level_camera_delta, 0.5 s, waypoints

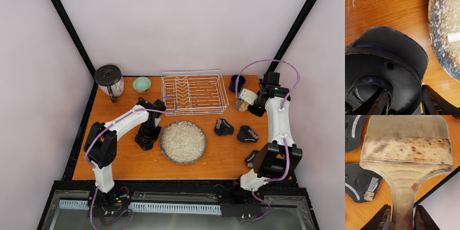R 376 747 516, 10 91 40, 53 -39 75, 18. L -128 882 412, -3 99 -14, 97 0 -25, 29. Camera 967, -2 84 54, 100 2 0

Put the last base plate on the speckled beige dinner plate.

R500500500500501500482 L623495426488553496471
